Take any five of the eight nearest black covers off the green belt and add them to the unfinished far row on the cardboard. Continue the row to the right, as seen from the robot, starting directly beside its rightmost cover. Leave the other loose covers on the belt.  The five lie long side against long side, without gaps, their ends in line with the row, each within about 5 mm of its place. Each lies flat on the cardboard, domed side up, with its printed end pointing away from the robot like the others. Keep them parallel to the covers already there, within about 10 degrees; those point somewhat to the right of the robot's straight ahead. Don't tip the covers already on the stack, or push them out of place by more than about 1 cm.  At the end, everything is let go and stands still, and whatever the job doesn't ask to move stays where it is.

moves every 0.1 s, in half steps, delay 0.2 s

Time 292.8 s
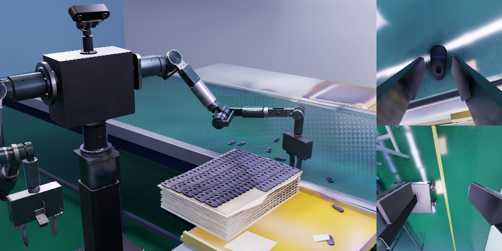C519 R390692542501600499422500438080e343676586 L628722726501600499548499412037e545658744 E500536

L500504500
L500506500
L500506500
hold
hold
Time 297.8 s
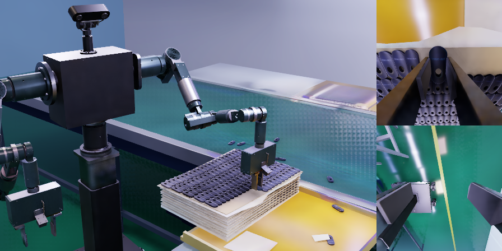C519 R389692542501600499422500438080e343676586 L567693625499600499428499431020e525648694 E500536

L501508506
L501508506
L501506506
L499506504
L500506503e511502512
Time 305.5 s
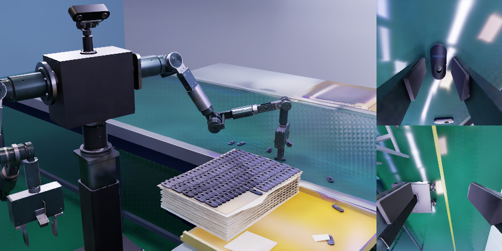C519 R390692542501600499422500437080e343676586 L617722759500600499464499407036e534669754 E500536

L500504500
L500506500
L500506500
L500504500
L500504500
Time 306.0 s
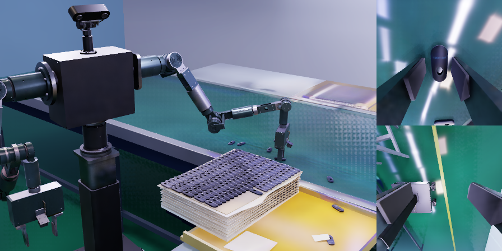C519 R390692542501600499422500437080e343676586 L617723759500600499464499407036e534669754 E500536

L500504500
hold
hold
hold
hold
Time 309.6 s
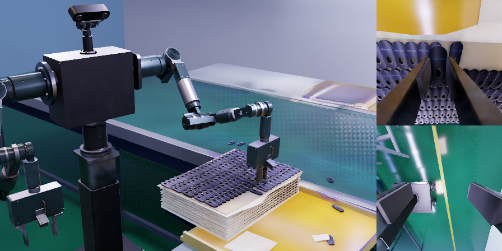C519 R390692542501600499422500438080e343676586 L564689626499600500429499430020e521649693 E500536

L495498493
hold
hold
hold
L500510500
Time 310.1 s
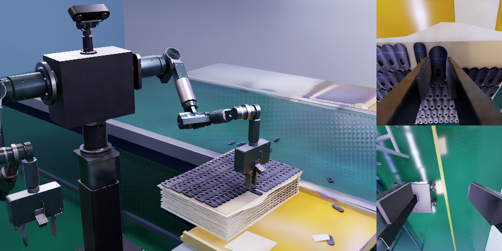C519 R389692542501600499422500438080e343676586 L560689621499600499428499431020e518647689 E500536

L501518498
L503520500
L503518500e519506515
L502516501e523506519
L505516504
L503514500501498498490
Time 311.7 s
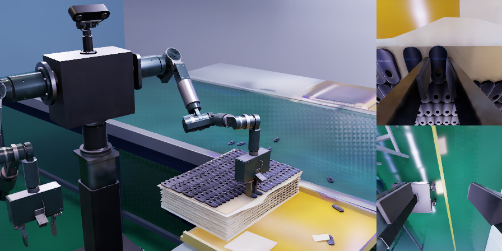C519 R390692542501600499422500438080e343676586 L561698621500600500428499430020e523649694 E500536

L503500505
L502500504
L503500503
L505500504
L505500504e514498511
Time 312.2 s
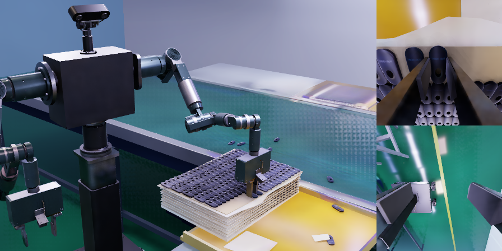C519 R390692542501600499422500438080e343676586 L562698622500600499428500430020e526649696 E500536

L503500503e516498513
L506500505
L503500505
L503500505
L503502503
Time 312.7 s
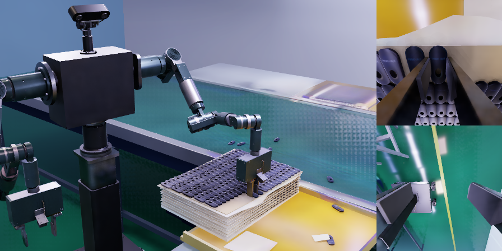C519 R390692542501600499422500438080e343676586 L563698623500600499428500430020e528649697 E500536

hold
hold
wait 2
L499500502500500500516
L500498500500500500516
L500500500500500500508
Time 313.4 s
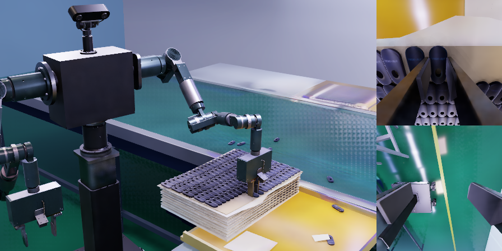C519 R390692542501600499422500438080e343676586 L563699623500600500428500430032e528649697 E500536

hold
hold
hold
L500486500
L500474500
L501472498
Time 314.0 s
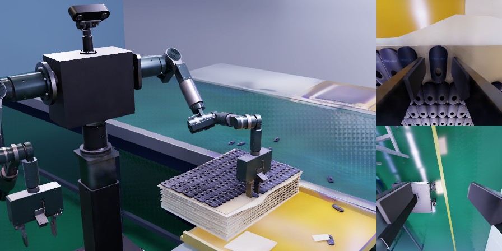C519 R390692542501600499422500438080e343676586 L563698623500600500428500430036e528649697 E500536

L500472500
L500472500
L501474498
L501486498
hold
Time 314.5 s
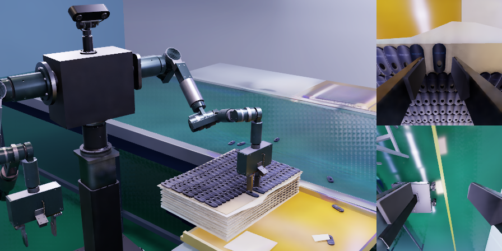C519 R390692542501600499422500438080e343676586 L563691623500600500428500430036e529647696 E500536

hold
hold
L511500514499494502500e504504508
L546498551500478503500e515510525
L589496600505456504500e530516545
L619490651505436504500e543520568
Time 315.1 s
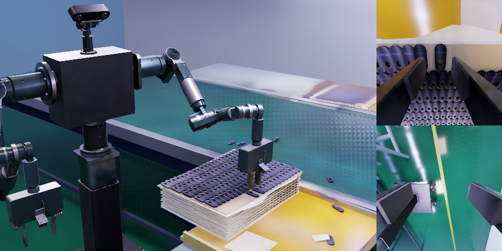C519 R389692542501600499422500438080e343676586 L570690631498600500437499422036e533648702 E500536

L635482695503422503500e547524587
L635470731503412503500e549522599
L624456760503404500500e547516607
L601444770503402497500e543510609
L568438759501406496500e535502603
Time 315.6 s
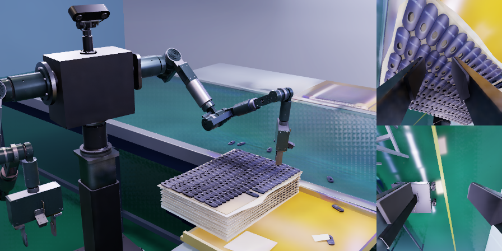C519 R389692542501600499422500438080e343676586 L601683682495600501503501400036e542652721 E500536

L540434736499414494500e528496595
L518438697499428494500e521492579
L503450649499446494500e513492560
L497470586501470496500e507496536
L499488530501490498500e501498514
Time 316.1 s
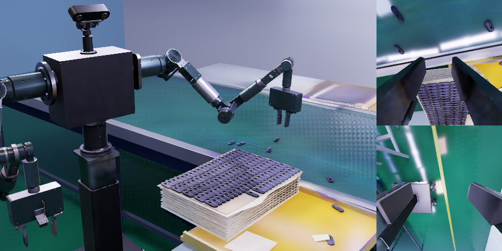C519 R390692542501600499422500438080e343676586 L611666742500600499571500430036e549652743 E500536

L502498504
hold
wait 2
L504524511497494500500e492512504
L516588547496484502500e472536521
L517660596495472503500e450562539
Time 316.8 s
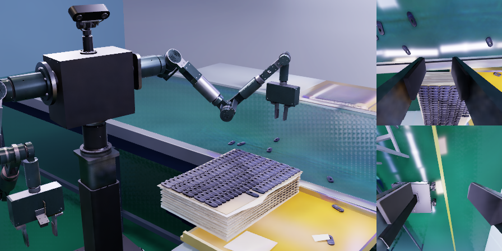C519 R390692542501600499422500438080e343676586 L611667745501600499574499433036e547655749 E500536

L502704643497462503500e431574552
L477712672503458503500e424572559
L457674664506464502500e430556554
L460610617506478502500e454532537
L479542548503492503500e482512516
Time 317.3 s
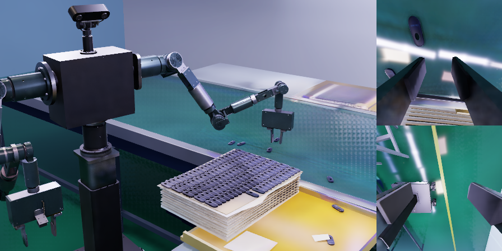C519 R390692542501600499422500438080e343676586 L611716780501600498592499460036e535668757 E500536

L495506509
hold
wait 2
L504500498500498500500
L505502497
L504502495500498500500
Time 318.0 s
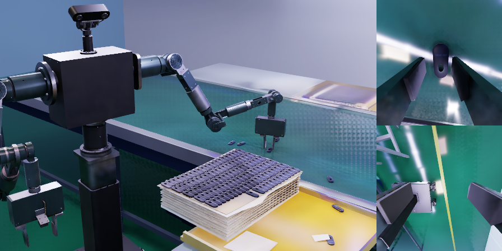C519 R390692542501600499422500437080e343676586 L608721787500600500593500464036e530671762 E500536

L503502497
L501504498
L500504500
L500504500
L500506500
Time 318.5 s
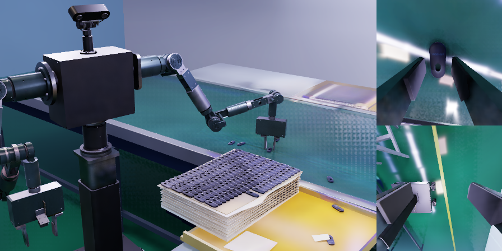C519 R390692542501600499422500437080e343676586 L609722787500600499594500465036e531671761 E500536

L500506500
L500504500
L500504500
L500504500
L500504500
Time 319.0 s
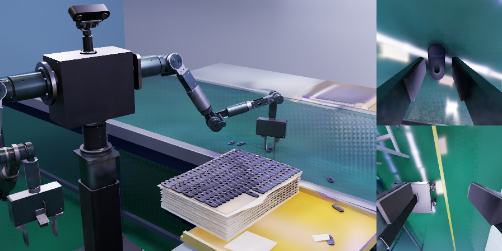C519 R390692542501600499422500437080e343676586 L609723787500600500594500465036e531671761 E500536

L500504500
L498504499
L498504499
hold
hold
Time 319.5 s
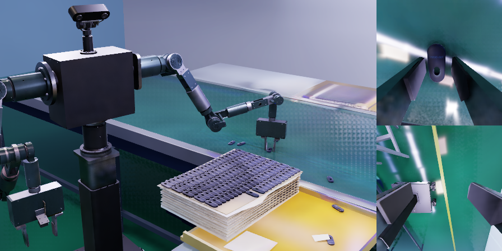C519 R390692542501600499422500437080e343676586 L609724787500600500594500465036e530671761 E500536

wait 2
L500500500500500500465
L500500500500500500464
L500500500500500500481
L500498500500500500481
L500500500500500500481
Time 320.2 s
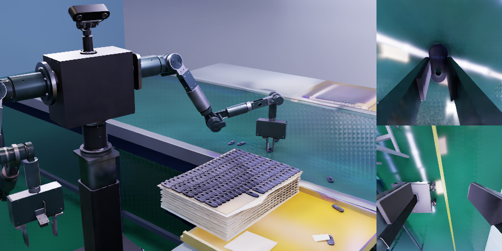C519 R390692542501600499422500437080e343676586 L609724787500600500594500465020e532670760 E500536

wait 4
L506486484498502499490e505496494
L517448441497512500490e521486478
L528398394496524502490e541470459
L531354365497532500490e556454445
L522330363498534499490e559444437
L509318370500534497490e559436437
L495330395501530496490e550438448
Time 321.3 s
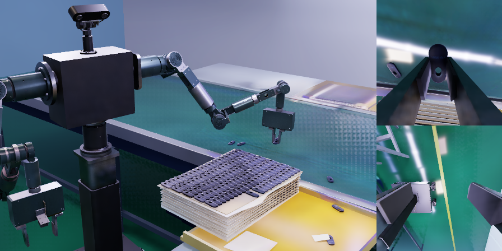C519 R390692542501600499422500437080e343676586 L613690757497600498582501443020e541661750 E500536

L488360426502524494490e539446459
L490416458501514496490e523466475
L497466482e509486489
L501494496
hold
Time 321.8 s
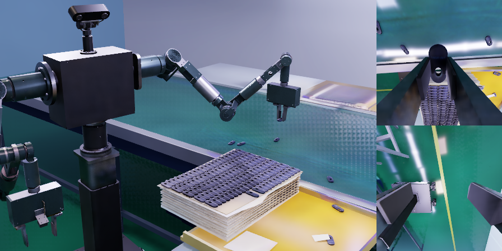C519 R390692542501600499422500438080e343676586 L611666743500600499573499431020e549652741 E500536

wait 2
L501508480500506500490e498502490
L500530428502526504490e488506464
L490558357501552508490e476510434
L472576291500574510490e462512404
L443582241500590510490e449506383
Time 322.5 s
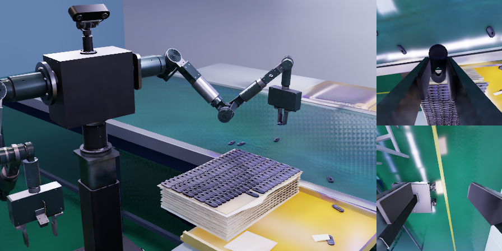C519 R390692542501600499422500437080e343676586 L611672728498600501558502418020e545652732 E500536

L409574208498600509490e435498371
L373556198496606505490e423488370
L346536215494604501490e415480376
L334516245493594496490e414474390
L338500287492582494490e420470411
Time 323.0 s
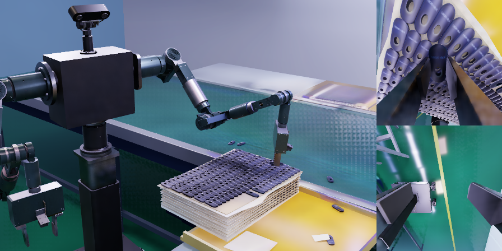C519 R390692542501600499422500437080e343676586 L579690647495600502460500408020e528651702 E500536

L367490347494562495490e437474435
L416490413495536496490e462482464
L467494468498514499490e486494486
L495498496
hold
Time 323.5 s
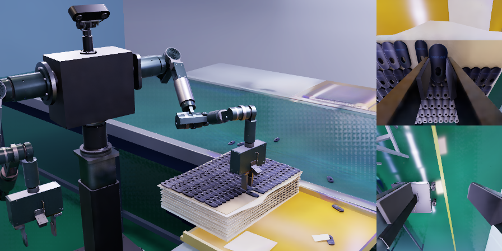C519 R389692542501600499422500438080e343676586 L555689618499600499428499431020e516646687 E500536

hold
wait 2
L501510498
L503520497
L503520500
L502518501e522508518
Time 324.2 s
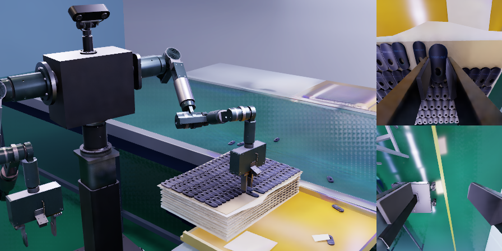C519 R389692542501600499422500438080e343676586 L556690617499600499428499431020e516646687 E500536

L501518498e528506520
L506516502501498498490
L503512503
L500510500
L500510500e518502512
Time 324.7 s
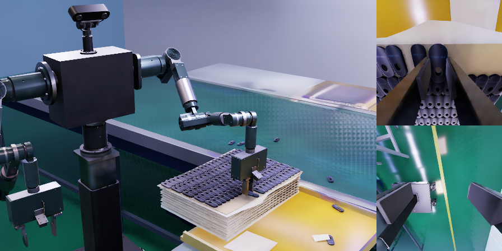C519 R390692542501600499422500438080e343676586 L557695618500600499428499430020e520647690 E500536

L500510500e521502515
L503510503
L502508501
L500508500
L500506500e515500510
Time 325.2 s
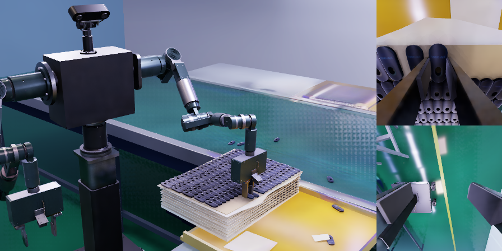C519 R390692542501600499422500438080e343676586 L557697617500600499428499430020e522648692 E500536

L500504500e518500512
L506502505
L503500505
L503500505
L503500505
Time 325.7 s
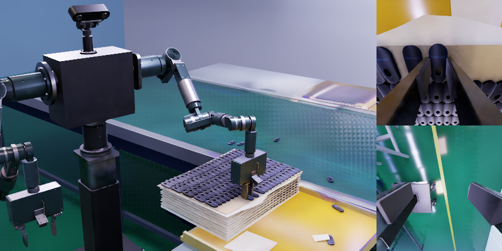C519 R390692542501600499422500438080e343676586 L557698618500600499428499430020e525648693 E500536

L503500503e517498511
L503500503e518498512
L506502505
L503502505
L502500504
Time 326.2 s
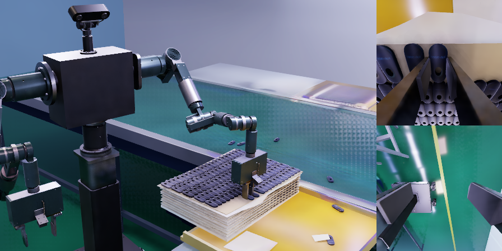C519 R390692542501600499422500438080e343676586 L558699619499600500428499430020e526648695 E500536

L502500504
L505500504
L505500504e512498510
Le511498509
hold
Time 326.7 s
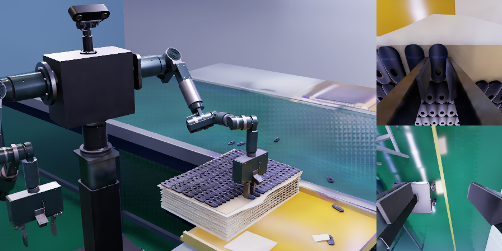C519 R390692542501600499422500438080e343676586 L558699620499600499428499431020e527648696 E500536

hold
hold
L500500500500500500516
L500500500500500500516
L500500500500500500508
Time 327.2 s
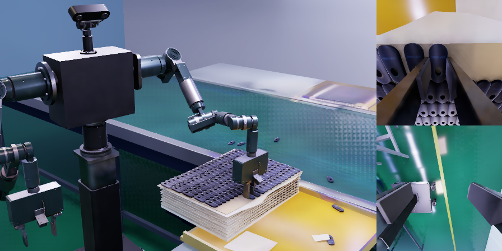C519 R390692542501600499422500438080e343676586 L559699620499600499428499431032e528648696 E500536

hold
hold
hold
L500488500
L499476502
L500470500
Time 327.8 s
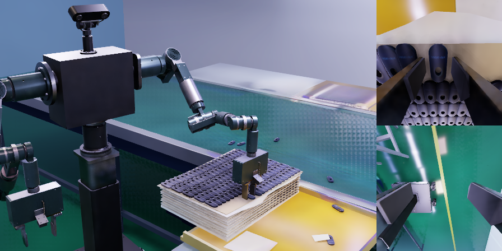C519 R390692542501600499422500438080e343676586 L559697620499600500428499431036e528647696 E500536

L501472498
L501472498
L500476500
L500488500
hold
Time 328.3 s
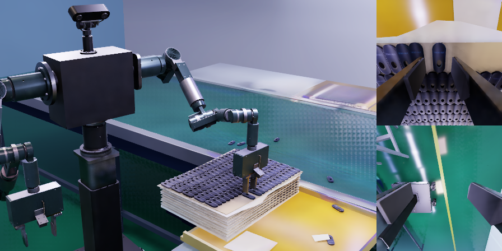C519 R390692542501600499422500438080e343676586 L559691620500600500428499431036e529645695 E500536

hold
hold
L506498508500496500500e502504504
L526498531499486502500e506512518
L552496566499472504500e513524534
L575496605499458507500e518534551
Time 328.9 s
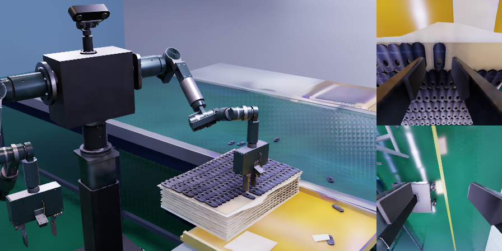C519 R389692542501600499422500438080e343676586 L562690624498600499434498425036e531648699 E500536

L591494638499446507500e521540566
L597492672502438507500e521544576
L598486703502430504500e519544585
L587480726502424501500e515542592
L569476736503424500500e514536594
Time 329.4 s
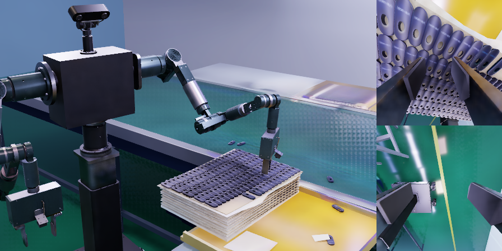C519 R389692542501600499422500438080e343676586 L585687662494600497477496403036e535656714 E500536

L547468734504424498500e509530590
L523464719505428497500e506522582
L504462694502436494500e502518574
L491466663503446493500e501514562
L485472620504460495500e499508546
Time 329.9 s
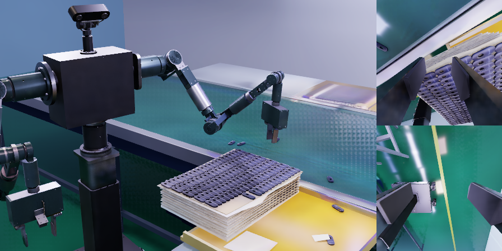C519 R390692542501600499422500438080e343676586 L595678722497600498544499410036e537664735 E500536

L489482568503476497500e501504527
L497494523501492498500e500502510
L499500504
hold
hold
